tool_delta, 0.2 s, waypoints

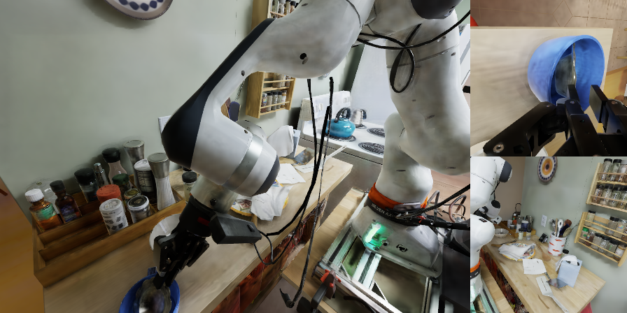R -122 389 214, -47 75 -46, -53 -66 -54, 20. Camera 473, 2 46 89, 100 -4 0

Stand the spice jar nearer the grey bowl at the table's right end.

R493494451503504489516
